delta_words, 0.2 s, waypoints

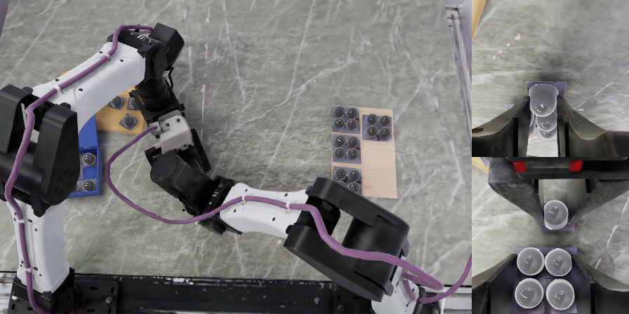R -117 799 281, -39 51 77, 89 -1 45, 50. L -131 800 332, 2 100 -4, 88 0 47, 23. Camera 833, 1 94 33, 100 -1 0

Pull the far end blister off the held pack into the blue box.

R right 2 up 12 near 3 tipaway 0 close 5 L left 36 up 36 tipaway 2 cw 1 tipleft 1 close 7
